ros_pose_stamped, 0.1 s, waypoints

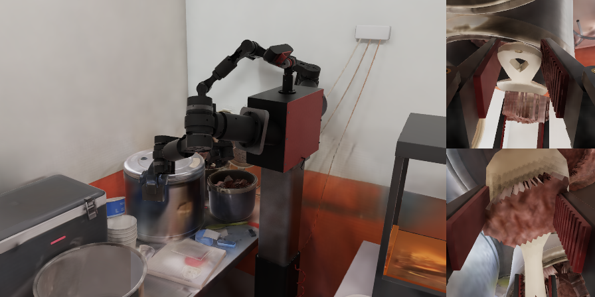R 531 -223 265, -1 0 -100, -64 -77 1, 46. L 430 -167 235, 58 -49 -66, 55 83 -13, 31. Camera -763 1386 1045, 55 -76 -34, -81 -59 0
right_pose: {position: {x: 0.5308, y: -0.2229, z: 0.2654}, orientation: {x: 0.941, y: -0.338, z: -0.005, w: 0.001}}
right_gripper: {position: 0.0464}
left_pose: {position: {x: 0.4304, y: -0.1666, z: 0.2349}, orientation: {x: 0.239, y: 0.878, z: -0.174, w: 0.376}}
left_gripper: {position: 0.0311}

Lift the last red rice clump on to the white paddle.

right_pose: {position: {x: 0.5301, y: -0.2240, z: 0.2653}, orientation: {x: 0.941, y: -0.339, z: -0.003, w: 0.003}}
right_gripper: {position: 0.0476}
left_pose: {position: {x: 0.4344, y: -0.1687, z: 0.2349}, orientation: {x: 0.243, y: 0.879, z: -0.174, w: 0.372}}
left_gripper: {position: 0.0000}
